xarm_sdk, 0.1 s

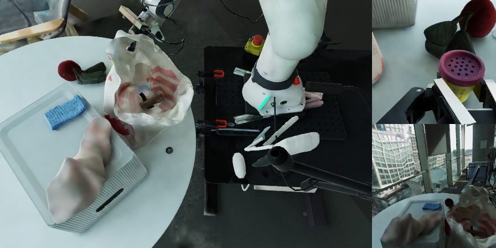R 566 -138 32, 64 64 -43, 70 -71 -1, 41. Camera 243 514 777, 3 -45 -89, -100 -7 0
arm.set_servo_cartesian([565.6, -138.3, 31.7, -178.9, -64.8, 43.5])
arm.set_gripper_position(398)

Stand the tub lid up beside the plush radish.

arm.set_servo_cartesian([570.2, -140.6, 24.9, -179.9, -65.8, 44.1])
arm.set_gripper_position(8)
